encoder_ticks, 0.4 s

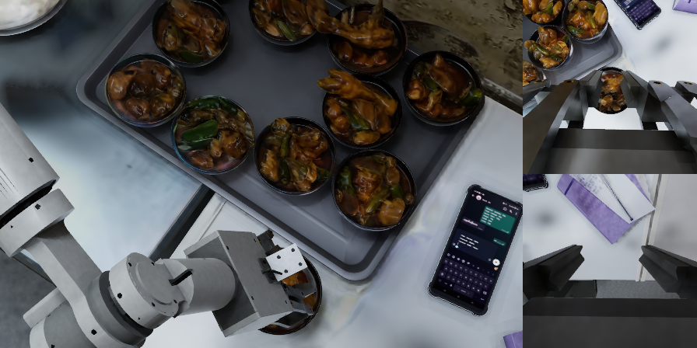R joints 131 -51 -82 -100 52 139 28, 406 -474 178, 3 1 -100, 0 -100 -1, 74. L joints 2 98 10 -79 -60 71 -84, 435 -76 119, 40 -17 -90, -51 -86 -6, 27. Camera 236 -162 1043, 29 19 -94, 55 -84 0
3539,1464,1119,911,2636,3630,2361,74,2076,3165,2158,1144,1366,2856,1090,27

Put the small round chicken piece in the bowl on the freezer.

3539,1464,1119,911,2636,3630,2361,74,2084,3172,2164,1130,1379,2860,1070,24
